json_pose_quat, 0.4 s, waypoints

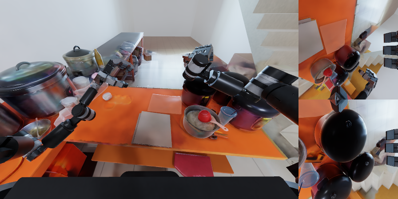R 735 -336 369, 4 -29 -96, -33 90 -29, 114, tips -109 -41 144, -160 -172 131, -135 -194 130, -109 -214 122. L 574 138 370, -5 -79 -61, 100 -2 -5, 114, tips -111 43 144, -160 173 129, -136 196 129, -107 213 120. Base. Camera 37 1 686, 75 0 -66, 0 -100 0
{"right": {"position": [0.735, -0.336, 0.369], "rotation": [0.003, 0.171, -0.974, 0.147], "gripper": 0.114, "thumb": [-0.109, -0.041, 0.144], "index": [-0.160, -0.172, 0.131], "middle": [-0.135, -0.194, 0.130], "ring": [-0.109, -0.214, 0.122]}, "left": {"position": [0.574, 0.138, 0.370], "rotation": [0.293, 0.635, 0.635, -0.329], "gripper": 0.114, "thumb": [-0.111, 0.043, 0.144], "index": [-0.160, 0.173, 0.129], "middle": [-0.136, 0.196, 0.129], "ring": [-0.107, 0.213, 0.120]}, "base": [0.000, 0.000, 0.000]}

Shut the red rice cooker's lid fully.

{"right": {"position": [0.734, -0.335, 0.374], "rotation": [-0.001, 0.171, -0.974, 0.146], "thumb": [-0.109, -0.042, 0.144], "middle": [-0.134, -0.193, 0.131], "ring": [-0.109, -0.213, 0.122]}, "left": {"middle": [-0.135, 0.196, 0.129], "ring": [-0.107, 0.212, 0.121]}, "base": [0.000, 0.000, 0.001]}
